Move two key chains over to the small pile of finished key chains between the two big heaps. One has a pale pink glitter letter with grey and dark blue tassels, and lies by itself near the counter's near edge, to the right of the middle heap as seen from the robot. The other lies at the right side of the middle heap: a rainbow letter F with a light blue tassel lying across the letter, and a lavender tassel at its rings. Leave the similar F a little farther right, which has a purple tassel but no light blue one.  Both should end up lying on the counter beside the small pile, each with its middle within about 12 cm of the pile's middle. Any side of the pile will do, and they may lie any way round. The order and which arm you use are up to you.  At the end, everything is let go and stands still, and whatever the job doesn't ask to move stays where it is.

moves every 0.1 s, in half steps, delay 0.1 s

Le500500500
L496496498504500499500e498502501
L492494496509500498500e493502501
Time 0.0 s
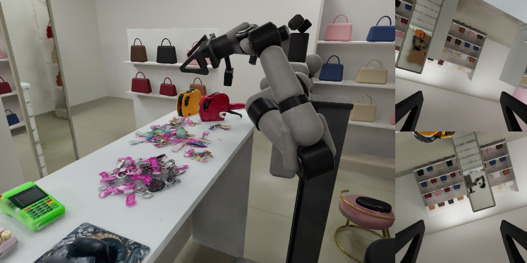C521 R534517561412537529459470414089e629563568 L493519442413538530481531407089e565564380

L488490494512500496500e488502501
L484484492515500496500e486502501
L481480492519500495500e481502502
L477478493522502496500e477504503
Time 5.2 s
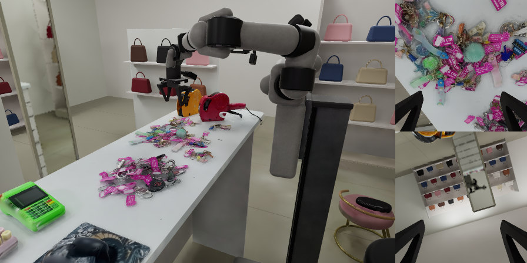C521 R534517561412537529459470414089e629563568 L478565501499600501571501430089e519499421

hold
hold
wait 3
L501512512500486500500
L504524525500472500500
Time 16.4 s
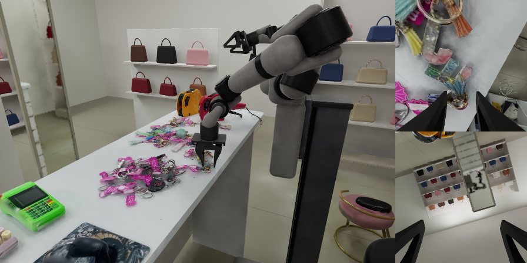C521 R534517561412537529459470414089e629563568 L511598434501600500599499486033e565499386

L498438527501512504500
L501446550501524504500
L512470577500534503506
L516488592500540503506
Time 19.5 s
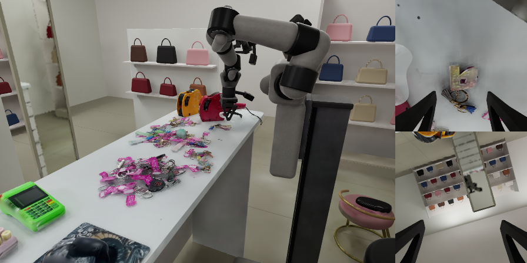C521 R534517561412537529459470414089e629563568 L535590527500600500504500400058e521494451

L502530499
L498528501
L498526501
L498518501
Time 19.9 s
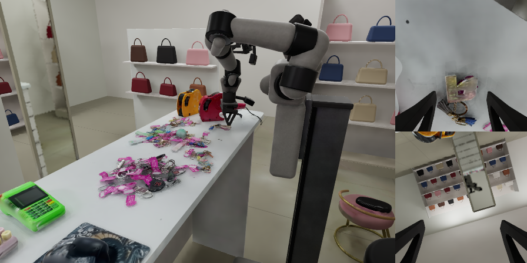C521 R534517561412537529459470414089e629563568 L535595527500600500503500400058e520497453

L498516501
L497516502
L497520500
L497514500
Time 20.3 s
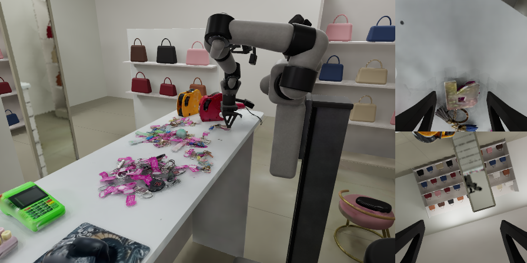C521 R534517561412537529459470414089e629563568 L535598527500600500503500400058e519498454

L497512500
L497512500
L497510500
L497506500
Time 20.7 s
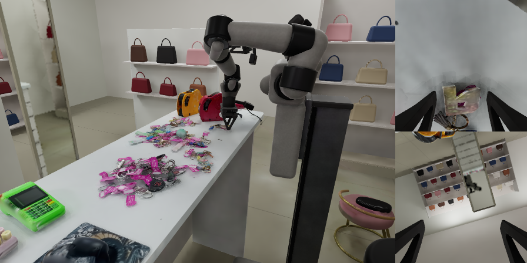C521 R534517561412537529459470414089e629563568 L535600527500600500503500400058e519499455

L496502501
L497502500
L497502500
L497502500
hold
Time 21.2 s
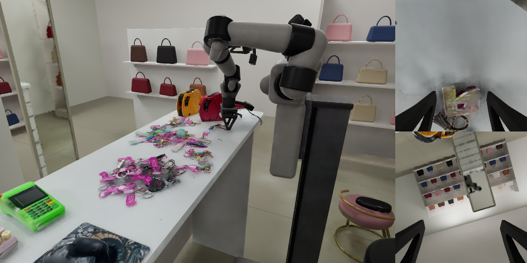C521 R534517561412537529459470414089e629563568 L535600527500600500503500400058e518500455

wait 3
L500500500500500500495
L500500500500500500495
L500500500500500500492
L500500500500500500492
L500500500500500500492
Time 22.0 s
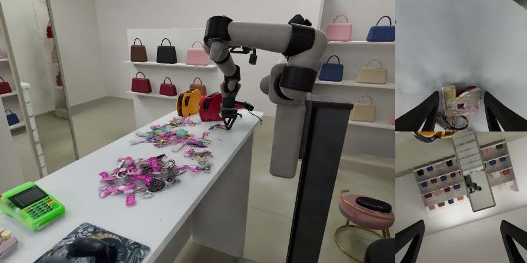C521 R534517561412537529459470414089e629563568 L535601527500600500503500400049e518500455

L500500500500500500492
L500500500500500500492
L500500500500500500492
L500500500500500500492
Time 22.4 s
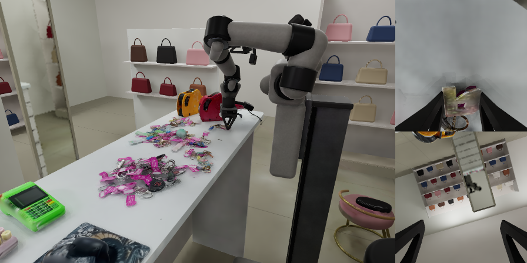C521 R534517561412537529459470414089e629563568 L535601527500600500503500400038e518500455

L500500500500500500492
L500500500500500500492
L500500500500500500495
L500500500500500500495
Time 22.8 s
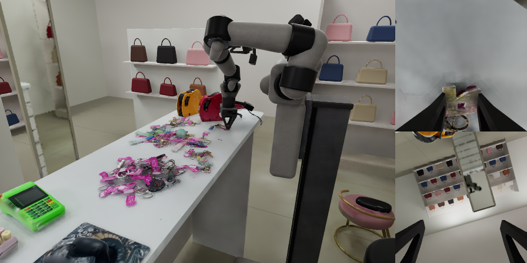C521 R534517561412537529459470414089e629563568 L535601527500600500503500400034e518500455

L500492500500500500506
L500484500
L502464499
L501444502
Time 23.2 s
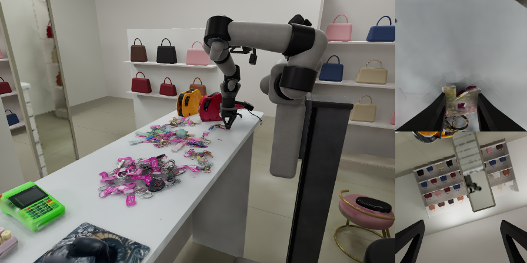C521 R534517561412537529459470414089e629563568 L535600527499600500503500400034e519499454

L503434500
L502434499
L502458496
L503482498
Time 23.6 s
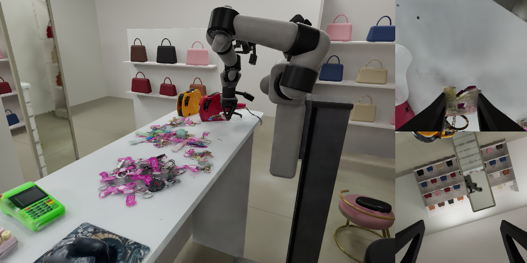C521 R534517561412537529459470414089e629563568 L534588528499600501504501400034e521494450

L506496495
L508498497
L506498495
L506498495
L503498498
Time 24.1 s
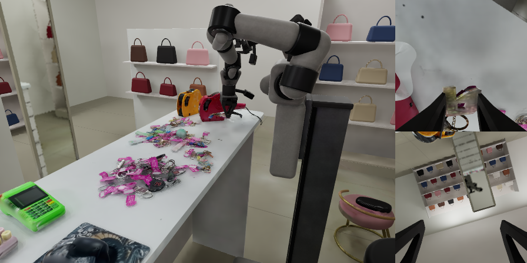C521 R534517561412537529459470414089e629563568 L535587528499600501503501400034e522493449

hold
hold
L497498480500504500500
L492498458500510500500
L483500427500516500500
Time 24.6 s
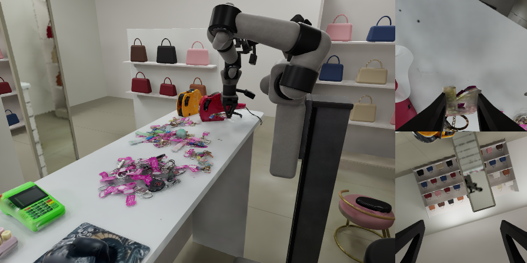C521 R534517561412537529459470414089e629563568 L535587525500600500500500400034e522492446

L479500412501518502500
L475498400501520502500
L474496399504522502500
L472496397504522502500
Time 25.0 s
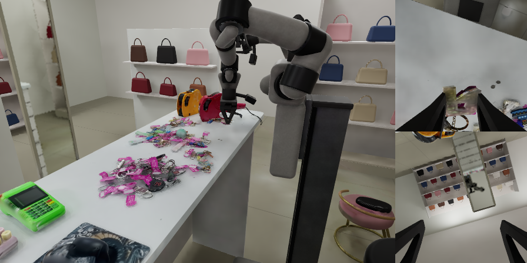C521 R534517561412537529459470414089e629563568 L533588506501600499485499401034e527489430

L474496396501520502500
L475496397501522502500
L475496397504522502500
L478498398504520502500
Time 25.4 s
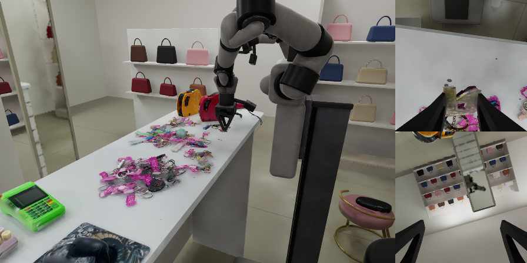C521 R534517561412537529459470414089e629563568 L528587484500600498468499405034e537488412

L478496398503520500500
L480520414503518500500
L479542428502514503500
L489552460500508500500
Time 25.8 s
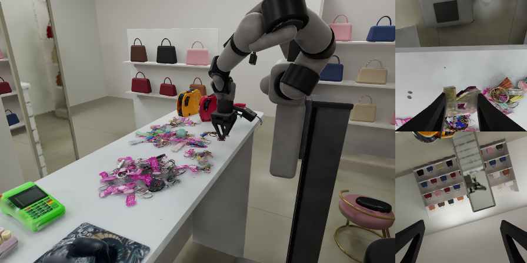C521 R534517561412537529459470414089e629563568 L525590465498600500454499411034e548490400

L500552487
L498540501
L502532499
L498520501e485518494
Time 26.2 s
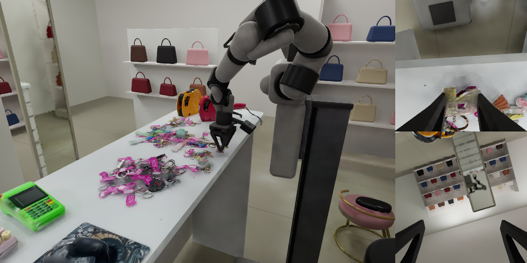C521 R534517561412537529459470414089e629563568 L524598462499600499452499412034e545493399

L498516501e487518490
L498510501
L503506500
hold
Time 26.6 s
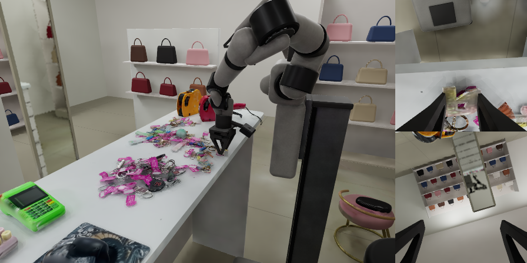C521 R534517561412537529459470414089e629563568 L524600462500600499452500412034e543495399

hold
hold
hold
hold
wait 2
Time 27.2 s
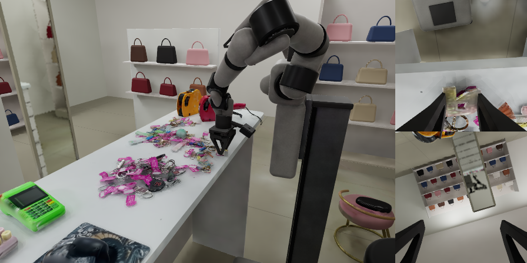C521 R534517561412537529459470414089e629563568 L524600462500600500452500412034e543495399

L500500500500500500517
L500500500500500500517
L500498500500500500512
hold
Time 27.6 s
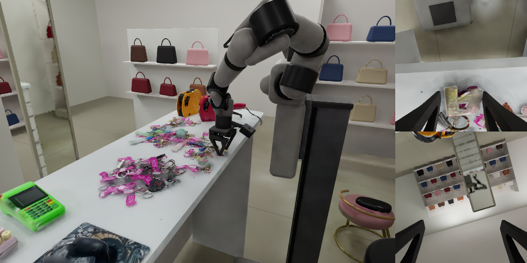C521 R534517561412537529459470414089e629563568 L524600462500600500452500412048e543495399

L500488500
L500478500
L500458500
L498442501
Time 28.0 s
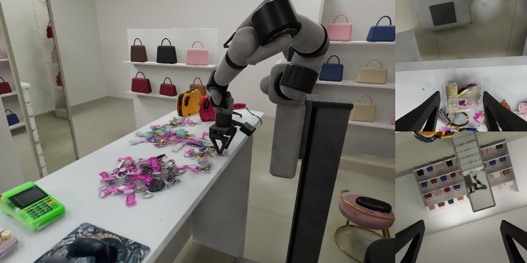C521 R534517561412537529459470414089e629563568 L524598462500600499452500412049e545494398

L497432502
L498432501
L497446500
L496460498
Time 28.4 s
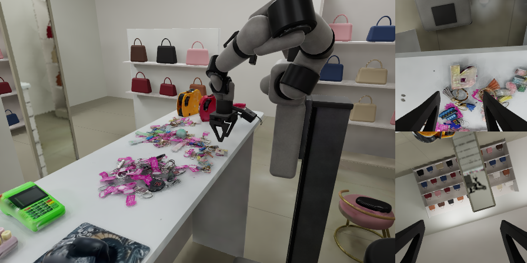C521 R534517561412537529459470414089e629563568 L525586462500600500452500412049e551492396

L499478498
L496490498
L496496498
L498496497
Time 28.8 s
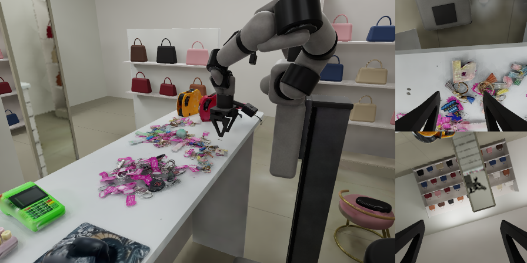C521 R534517561412537529459470414089e629563568 L525583462500600500452500412049e554491395

L498496497
L497496500
hold
hold
hold
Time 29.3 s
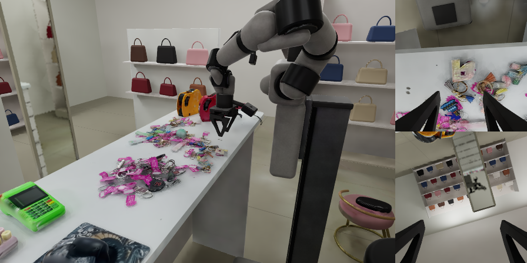C521 R534517561412537529459470414089e629563568 L525582462500600500452500412049e554491395

hold
hold
hold
hold
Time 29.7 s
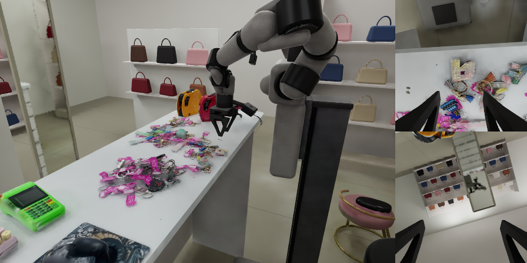C521 R534517561412537529459470414089e629563568 L524582462500600500452500412049e554491395

hold
hold
hold
hold
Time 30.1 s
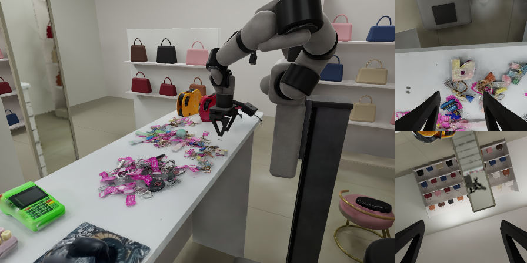C521 R534517561412537529459470414089e629563568 L524582462500600500452500412049e554491395

hold
hold
hold
hold
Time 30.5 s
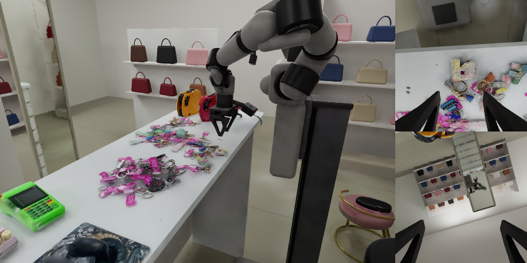C521 R534517561412537529459470414089e629563568 L524582462500600500452500412049e554491395

done
